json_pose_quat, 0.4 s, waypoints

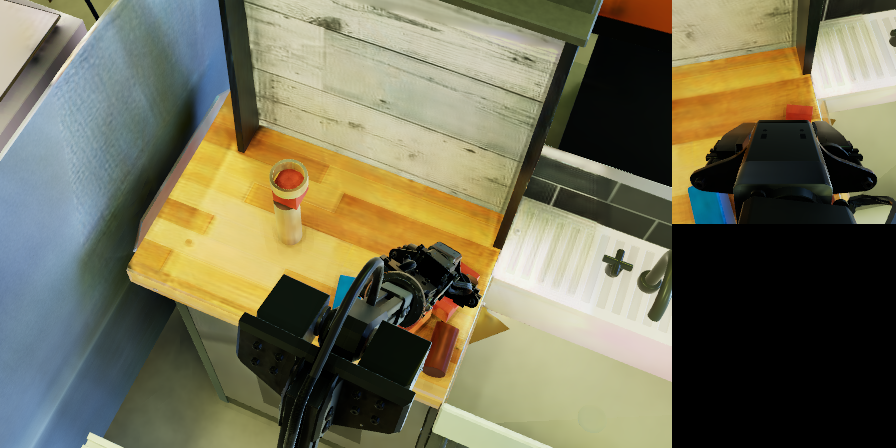R 350 -22 76, 59 -7 -81, -16 -99 -3, 47. Camera -35 -73 912, 41 19 -89, 42 -91 0
{"arm": {"position": [0.350, -0.022, 0.076], "rotation": [0.010, 0.947, -0.079, 0.311], "gripper": 0.047}}

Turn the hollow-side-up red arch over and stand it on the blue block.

{"arm": {"position": [0.352, -0.031, 0.070], "rotation": [0.026, 0.938, -0.103, 0.329]}}
